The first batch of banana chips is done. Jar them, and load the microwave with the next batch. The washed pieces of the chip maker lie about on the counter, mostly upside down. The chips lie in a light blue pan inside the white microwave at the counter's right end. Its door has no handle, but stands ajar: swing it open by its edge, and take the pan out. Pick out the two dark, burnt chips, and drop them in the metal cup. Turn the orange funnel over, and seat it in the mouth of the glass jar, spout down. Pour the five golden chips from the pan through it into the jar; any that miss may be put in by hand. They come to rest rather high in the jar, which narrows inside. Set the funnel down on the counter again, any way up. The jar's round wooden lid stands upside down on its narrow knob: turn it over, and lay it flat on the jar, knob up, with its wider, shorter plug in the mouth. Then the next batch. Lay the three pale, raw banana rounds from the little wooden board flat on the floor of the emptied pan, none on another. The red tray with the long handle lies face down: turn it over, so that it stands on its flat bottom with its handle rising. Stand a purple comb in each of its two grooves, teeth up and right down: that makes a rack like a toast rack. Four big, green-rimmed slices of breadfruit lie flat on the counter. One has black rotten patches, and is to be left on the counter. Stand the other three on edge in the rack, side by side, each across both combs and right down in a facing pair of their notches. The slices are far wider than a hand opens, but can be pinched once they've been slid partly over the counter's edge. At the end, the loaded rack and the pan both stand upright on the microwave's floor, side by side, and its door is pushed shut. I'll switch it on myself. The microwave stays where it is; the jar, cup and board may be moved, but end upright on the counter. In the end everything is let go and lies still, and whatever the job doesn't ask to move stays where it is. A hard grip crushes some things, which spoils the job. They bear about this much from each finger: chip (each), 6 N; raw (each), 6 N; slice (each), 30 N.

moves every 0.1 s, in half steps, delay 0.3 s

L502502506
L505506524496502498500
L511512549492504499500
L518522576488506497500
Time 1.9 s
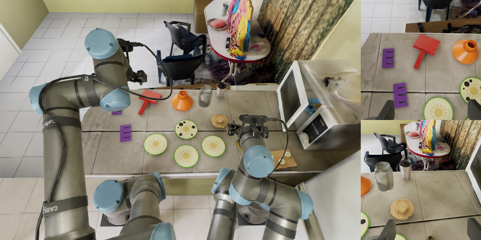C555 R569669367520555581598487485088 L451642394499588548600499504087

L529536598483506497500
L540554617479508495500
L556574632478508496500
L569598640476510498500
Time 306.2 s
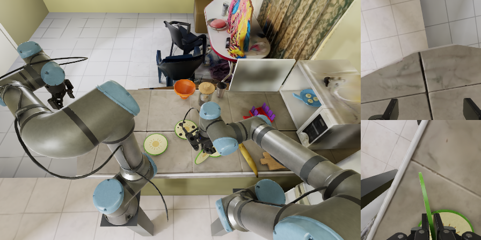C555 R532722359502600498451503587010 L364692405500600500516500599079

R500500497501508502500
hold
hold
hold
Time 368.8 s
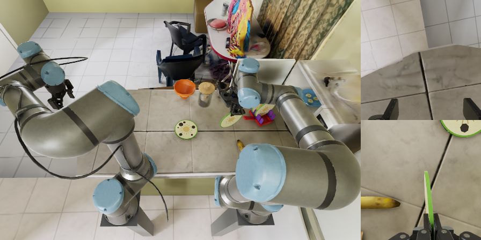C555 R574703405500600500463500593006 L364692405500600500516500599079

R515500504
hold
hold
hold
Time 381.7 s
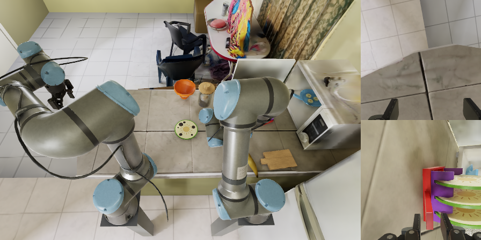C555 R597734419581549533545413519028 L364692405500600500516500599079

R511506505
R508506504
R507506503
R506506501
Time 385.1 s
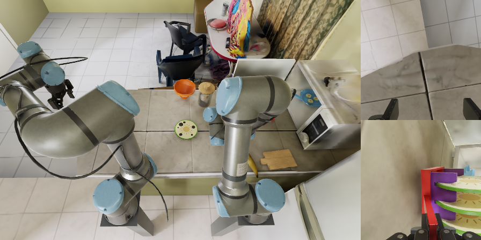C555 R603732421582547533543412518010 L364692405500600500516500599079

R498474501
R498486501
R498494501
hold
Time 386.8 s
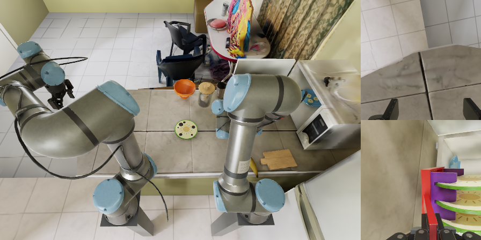C555 R622725424586545525543410512011 L364692405500600500516500599079

R576504485498512501490
R518504494
R500504500
hold
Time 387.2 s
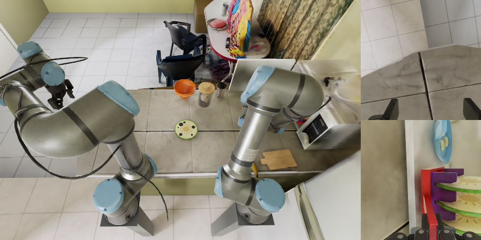C555 R659725422589546506546411502010 L364692405500600500516500599079

hold
hold
R534504503
R610508509
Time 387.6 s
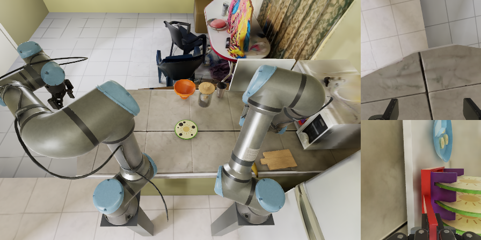C555 R660725422589546505546411502010 L364692405500600500516500599079

R681510508
R672508499
R593504495
R525502497
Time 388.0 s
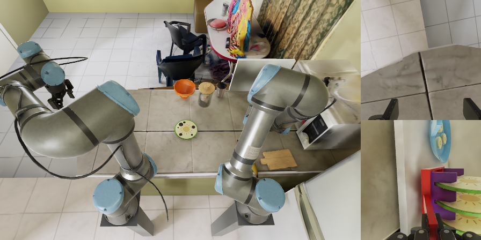C555 R672726423589546505546411502010 L364692405500600500516500599079

hold
hold
hold
R500504500
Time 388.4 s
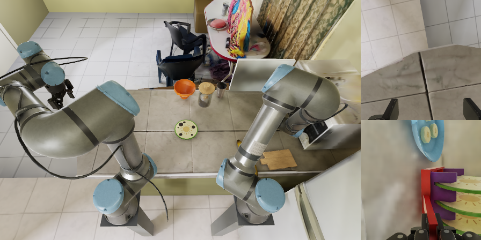C555 R688726423589546505546411502011 L364692405500600500516500599079

R500506500
R500508500
R500506500
R500504500
R500504500
R500504500
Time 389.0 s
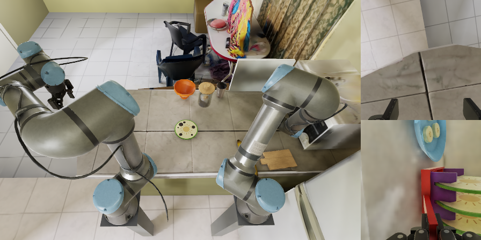C555 R688727423588546505546411503011 L364692405500600500516500599079

R500506500
R501504502
R501506502
R501504502
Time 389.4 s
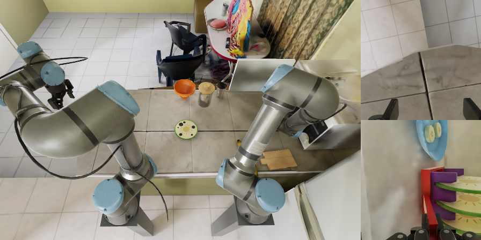C555 R688728423589546505546411503011 L364692405500600500516500599079

R500506500
hold
hold
hold
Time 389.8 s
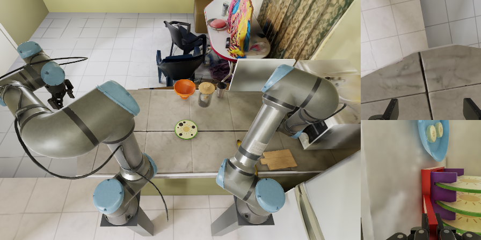C555 R688729423589546505546411502010 L364692405500600500516500599079

hold
R500500500500500500516
R500500500500500500516
R500500500500500500516
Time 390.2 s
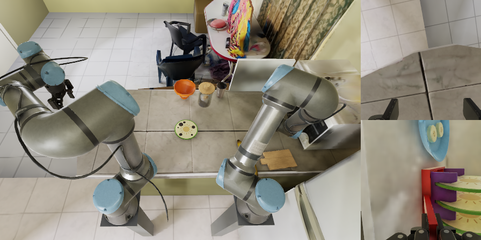C555 R688730423589546505546411502010 L364692405500600500516500599079

R500500500500500500507
hold
hold
hold
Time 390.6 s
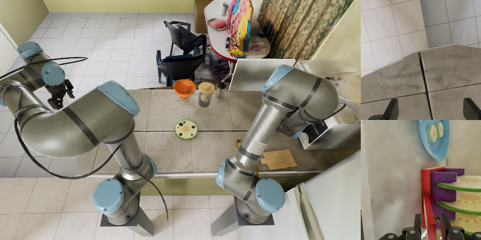C555 R688730423589546505546411502026 L364692405500600500516500599079

R471484501
R410454501
R355424494
R369428489
R431458490
R482488496
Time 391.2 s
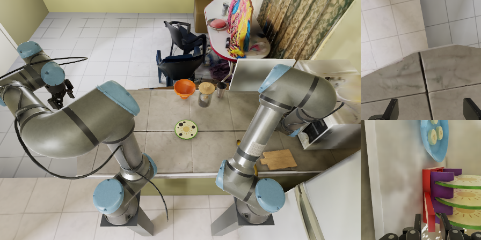C555 R679725423588546505546411503026 L364692405500600500516500599079

hold
hold
hold
R501498504
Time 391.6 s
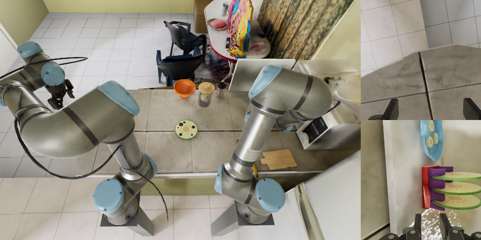C555 R666718422589546505546411503026 L364692405500600500516500599079

R501496522502498503500
R501492546504494509500
R500488569507490517500
R499478587508490521500
R494470598510490525500
R487458605511490529500
R477448605511488532500
